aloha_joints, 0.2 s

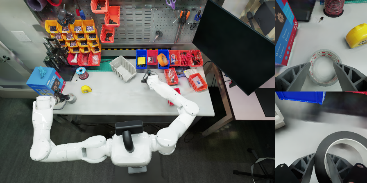R joints -17 -41 20 -96 122 42 -61, 597 -186 66, 62 4 -78, 6 -100 0, 19. L joints 53 3 -53 -81 -70 46 -28, 493 536 99, 62 -9 -78, -16 -99 -2, 40. Camera -153 -39 1189, 50 -3 -87, -10 -100 -2
[0.919, 0.056, -0.926, -1.420, -1.218, 0.801, -0.494, 0.51, -0.290, -0.722, 0.347, -1.682, 2.125, 0.735, -1.062, 0.24]

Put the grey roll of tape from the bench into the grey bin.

[0.895, -0.038, -0.976, -1.298, -1.025, 0.911, -0.617, 0.44, -0.283, -0.712, 0.356, -1.700, 2.123, 0.727, -1.066, 0.00]
